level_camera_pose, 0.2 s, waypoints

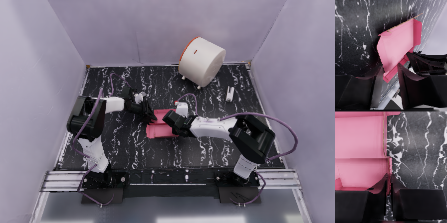R 50 826 385, -7 79 61, 100 5 4, 6. L -83 823 441, 76 64 11, 63 -77 9, 30. Camera 856, 0 86 51, 100 0 0
R512706346493579561600505504006 L479706360576564511563423509030

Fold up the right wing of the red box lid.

R512706346494579560600504504001 L481701363575565515565424506030
